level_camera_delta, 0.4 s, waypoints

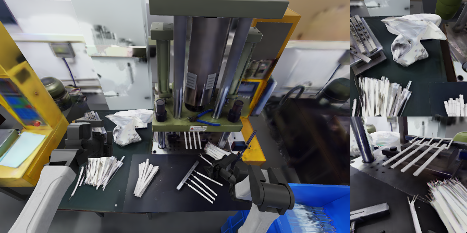R 215 835 428, -60 25 76, 80 7 60, 59. L -289 624 383, 0 67 74, 100 -1 1, 74. Camera 909, 2 72 69, 100 -3 0

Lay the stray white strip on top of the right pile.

R500502501500500499500 L500500500
